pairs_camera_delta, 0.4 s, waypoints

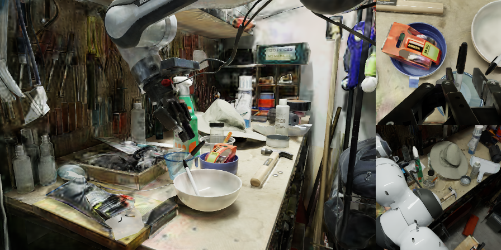R -1 27 658, 51 86 -9, -44 16 -89, 31. Camera 266, -2 -98 -19

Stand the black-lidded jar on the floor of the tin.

position x=+41 y=-43 z=+30 rotation rx=+2.6 ry=-5.7 rz=+18.1 grip=-1
